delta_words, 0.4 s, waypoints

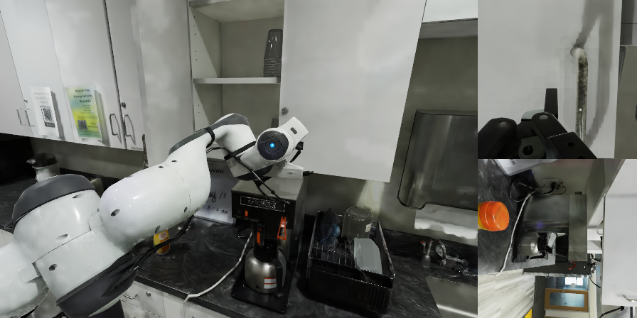R 161 207 844, 25 23 94, -97 0 26, 56. Camera 778, 0 30 96, 100 0 0

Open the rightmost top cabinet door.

R right 13 up 3 away 14 tipnear 1 cw 1 open 1
